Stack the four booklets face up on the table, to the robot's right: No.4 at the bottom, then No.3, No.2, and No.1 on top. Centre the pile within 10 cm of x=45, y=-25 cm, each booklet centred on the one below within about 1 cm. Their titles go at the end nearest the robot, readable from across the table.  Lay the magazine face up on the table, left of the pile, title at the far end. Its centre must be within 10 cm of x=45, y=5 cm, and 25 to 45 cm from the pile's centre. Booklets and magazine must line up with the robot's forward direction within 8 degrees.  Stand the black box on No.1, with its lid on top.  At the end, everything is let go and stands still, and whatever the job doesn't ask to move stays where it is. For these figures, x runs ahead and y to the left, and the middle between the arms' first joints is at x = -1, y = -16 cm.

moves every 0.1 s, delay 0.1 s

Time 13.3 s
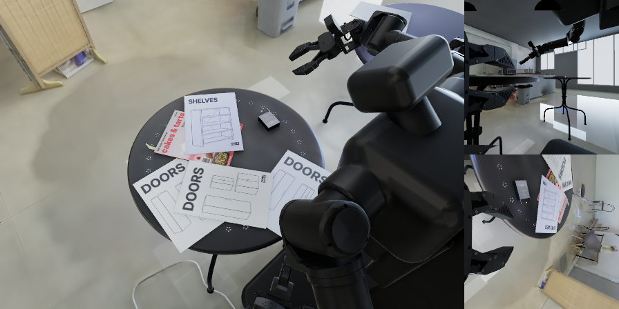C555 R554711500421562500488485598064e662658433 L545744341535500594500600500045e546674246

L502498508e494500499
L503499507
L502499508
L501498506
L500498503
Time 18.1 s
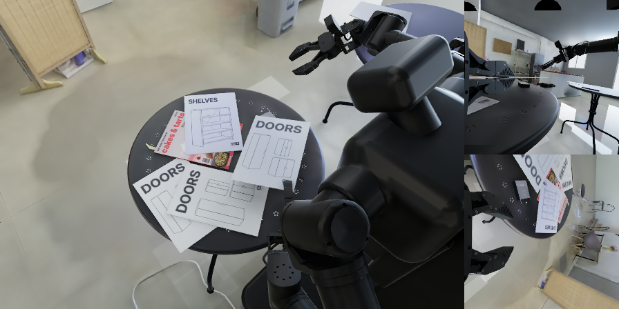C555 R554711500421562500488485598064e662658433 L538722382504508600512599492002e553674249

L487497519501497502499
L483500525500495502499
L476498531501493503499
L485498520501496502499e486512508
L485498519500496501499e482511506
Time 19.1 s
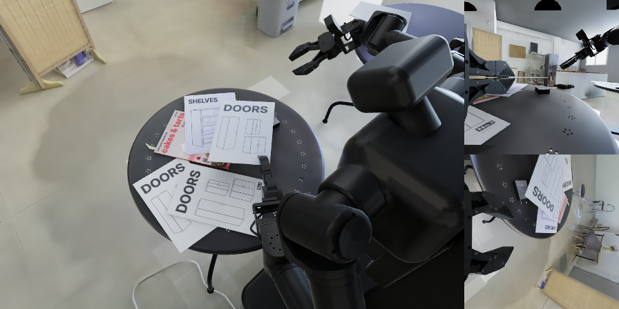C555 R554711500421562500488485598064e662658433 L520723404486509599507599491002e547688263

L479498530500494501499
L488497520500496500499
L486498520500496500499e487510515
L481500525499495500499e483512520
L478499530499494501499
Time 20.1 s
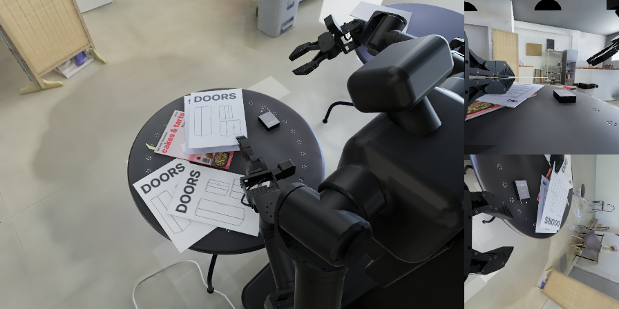C555 R554711500421562500488485598064e662658433 L504724427469513594507599489002e536698281

L490499513
L494500509500498500499e483502507
L496502506e480501504
L500504505
L499506504
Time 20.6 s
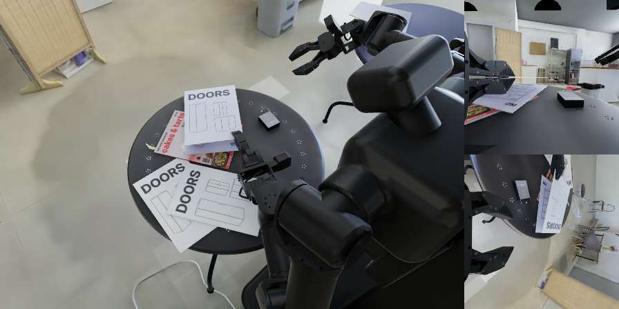C555 R554711500421562500488485598064e662658433 L501725431466513593508599489002e531699286

L497506503500499500499
L498506504e489500504
L498505504e486500504
L499502502
hold
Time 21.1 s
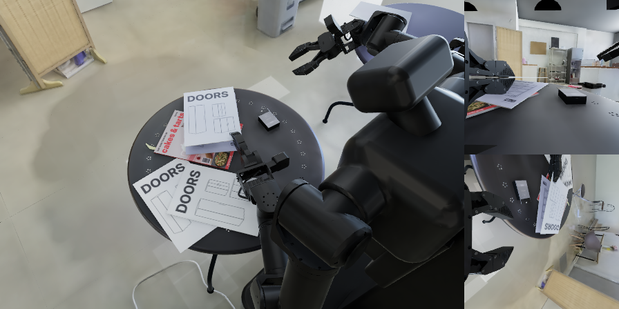C555 R554711500421562500488485598064e662658433 L500728432466513593508599489002e528700288

hold
hold
L500502500
L502506499
L502506499499500499514
L501502499499500499511
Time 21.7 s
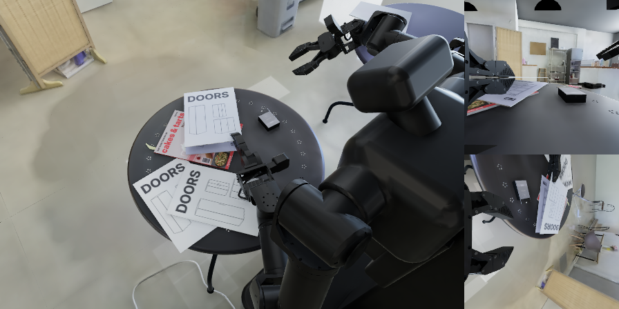C555 R554711500421562500488485598064e662658433 L500729432466514593509599488003e528700288

L500499500500500500508
hold
hold
hold
hold
L500504500494500494509
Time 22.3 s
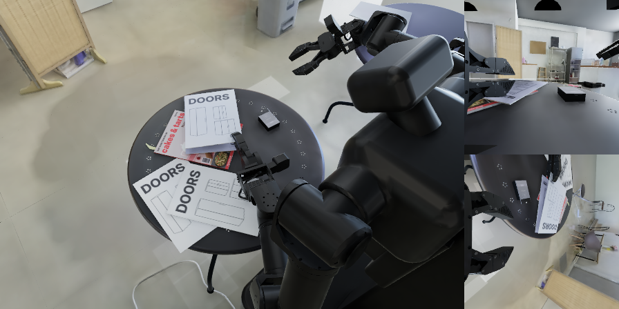C555 R554711500421562500488485598064e662658433 L500729432466514593509599488011e528700288

L500509500487500489509
L498504502487500488513e485500507
L498502503487499488509e482500510
L501502501487500490511
L504501500488501490508
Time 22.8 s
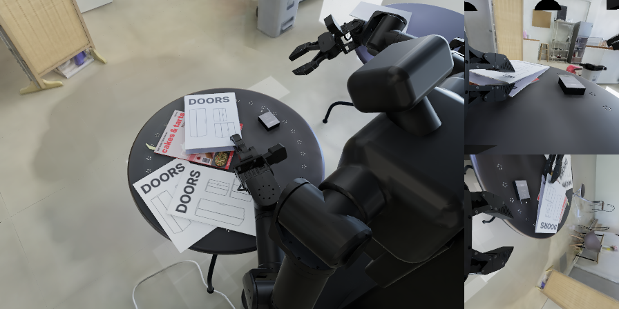C555 R554711500421562500488485598064e662658433 L501735431471545585529588463027e524700290

L510501490493500494505
L514498483
L515503485e499497485
L513500487e496497487
L512495488
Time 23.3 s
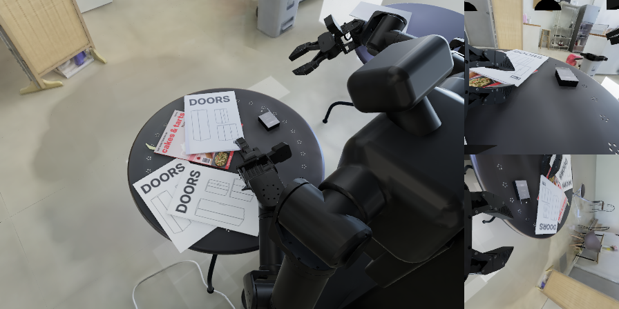C555 R554711500421562500488485598064e662658433 L505736425473551581533584458031e524699287

L514497487
L512488488
L510477489
L507482495
L503494499
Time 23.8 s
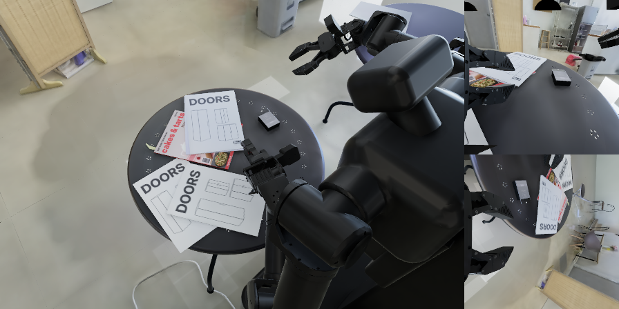C555 R554711500421562500488485598064e662658433 L510729420474551582533584458031e524698282

hold
hold
L490502497499498492500
L479503494498495484500
L468500494498493484500
L469499495499493484500
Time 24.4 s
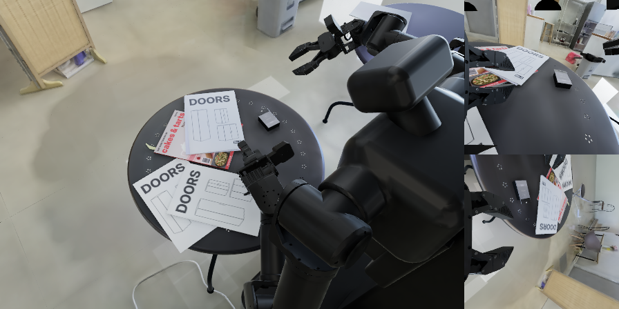C555 R554711500421562500488485598064e662658433 L505732417480559579550575457031e523698283

L469499495499493484506
L468499494498493484506
L468500494498493483506
L468501494498493483500
L468502494498492484500
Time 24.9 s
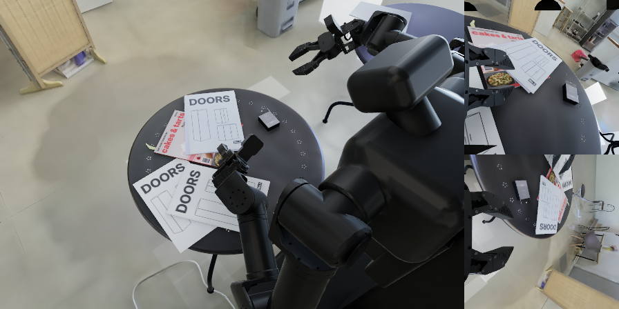C555 R554711500421562500488485598064e662658433 L492733414493567574575552460038e519698286

L468502494498492484500
L470502494498493483500e483498511
L468501494498493483500e479497511
L468501494498493484506
L468502494498493484506
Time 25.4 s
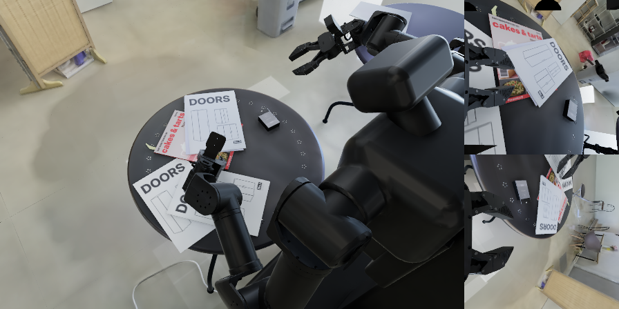C555 R554711500421562500488485598064e662658433 L478734411506570571592524468040e513698292

L469502494498493483506
L469501494498492483500
L470501494498492483500
L472501495498493484500e476492513
L480501497499496490500e481493507
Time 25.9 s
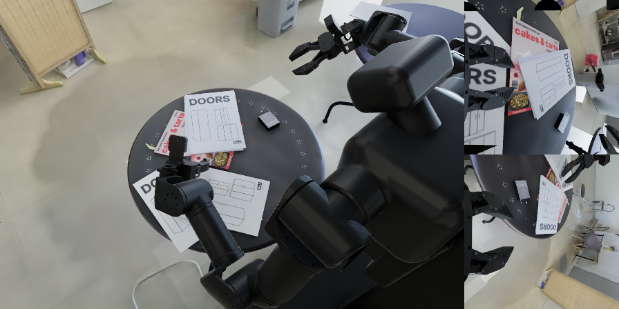C555 R554711500421562500488485598064e662658433 L466735408521569569597492479045e506696299

L482502497499497492500
L486503498499497490500
L483502497499496492500
L488500498499497495500
L494503499499498497500
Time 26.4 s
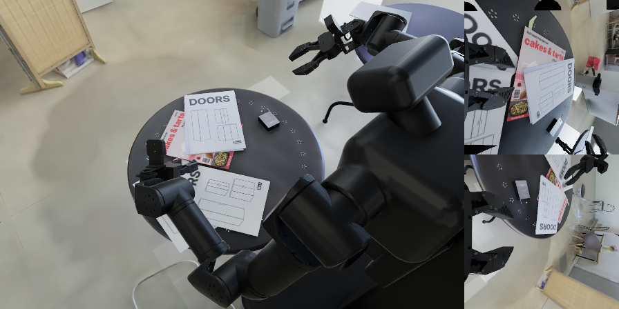C555 R554711500421562500488485598064e662658433 L459737407526568568596479484045e500694303

L497505500
L499507500
L499507501
L499506501
L499506501
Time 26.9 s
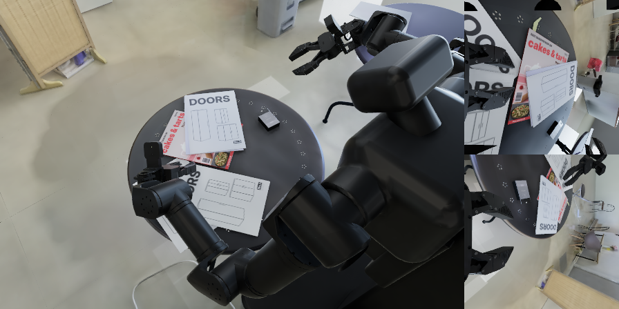C555 R554711500421562500488485598064e662658433 L458740407526568568596478485045e499693304

L500503501
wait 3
L501500500
L502499499
L507499498
L512499497
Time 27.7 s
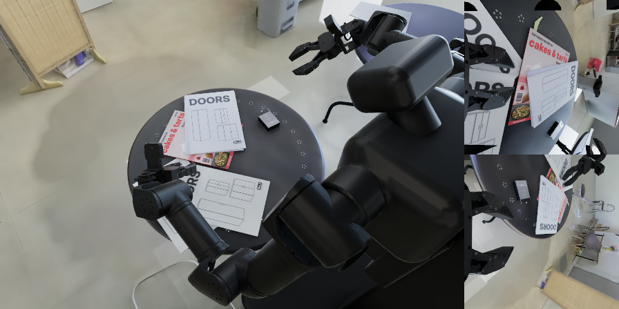C555 R554711500421562500488485598064e662658433 L459740406526568568596478485045e501694303

L514499496
L513499495
L511499496
L507499498
L505499498e499499493
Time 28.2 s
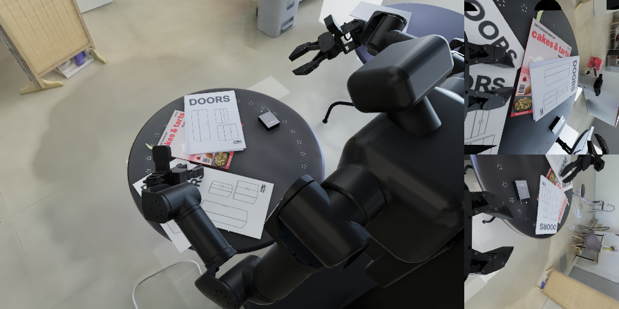C555 R554711500421562500488485598064e662658433 L465740404527568568596478485045e504695299

L506499498e499499492
L507500497
L508499498
L507499497
L506499498
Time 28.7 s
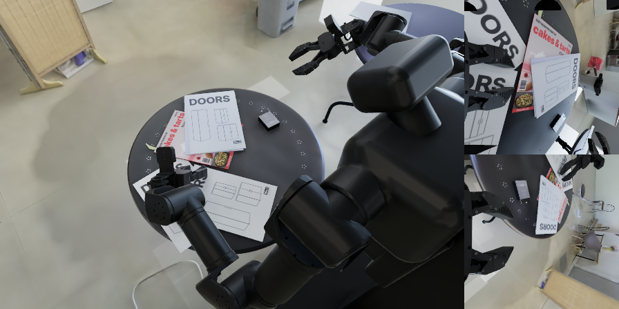C555 R554711500421562500488485598064e662658433 L468740403526568568596478485045e505696297

L503499499
hold
hold
hold
L507499498
L516500496
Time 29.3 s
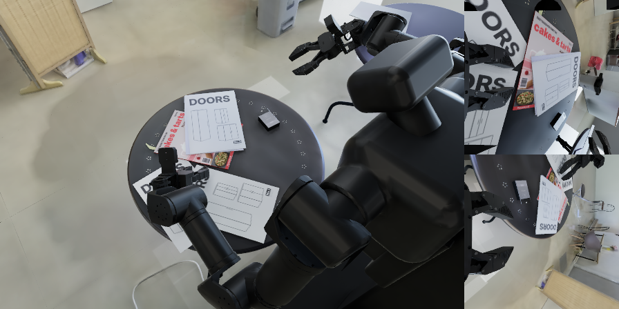C555 R554711500421562500488485598064e662658433 L469740402526568568596478485045e507696295

L520501494
L520502493
L519502492
L520502491
L520502490e509499483
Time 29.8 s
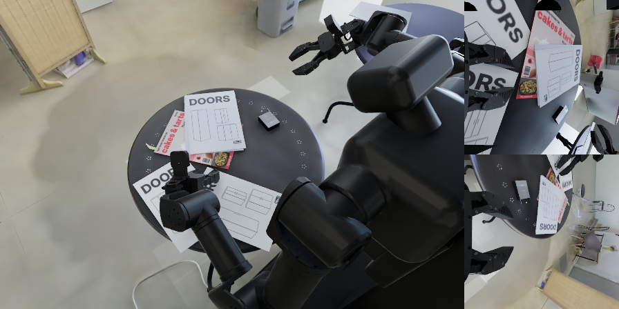C555 R554711500421562500488485598064e662658433 L479741399526568568596478485045e513697290

L519501490e508498483
L520501489
L521500490
L520500489
L518501489
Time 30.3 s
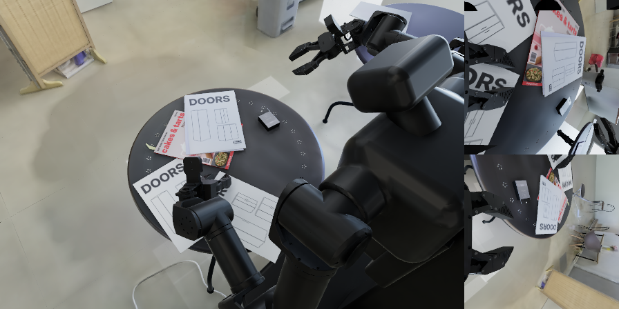C555 R554711500421562500488485598064e662658433 L489741394526568568596478485045e519697283

L517501489
L515500491
L512500492e503496487
L506501495e498496490
L505501495
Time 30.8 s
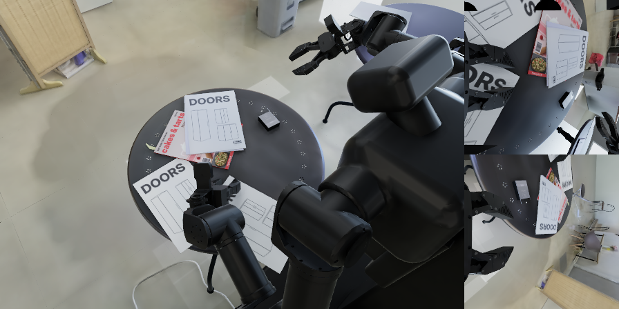C555 R554711500421562500488485598064e662658433 L494741390526568569596478485045e523696277

L507501496
L507501495
L507500495
L507500495
L506501496
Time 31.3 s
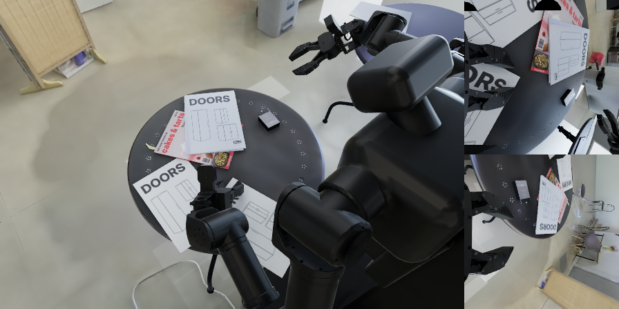C555 R554711500421562500488485598064e662658433 L497741388526568568596478485045e525695274

L503501498
hold
Le496499498
Le496499498
hold
